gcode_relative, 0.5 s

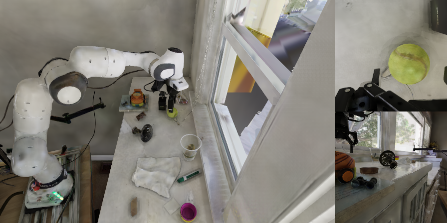R 662 148 70, -3 0 -100, 51 86 -2, 84. Camera 375 -617 753, 24 71 -66, 95 -32 0

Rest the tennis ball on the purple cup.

G91 G1 X-0.5 Y0.3 Z-26.3 A-0.2 B0.0 C0.1 S83.5
